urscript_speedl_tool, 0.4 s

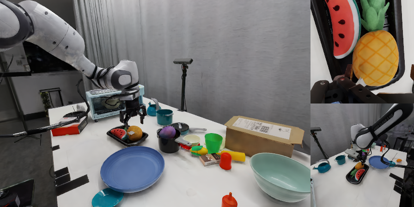R -131 357 759, 0 100 1, 81 -1 58, 87. Camera 440, -2 29 96, 100 5 0

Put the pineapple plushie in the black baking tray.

speedl(in_tool([0.005, 0.010, -0.181, 0.00, 0.00, 0.00]), a=5)
rq_move(1)
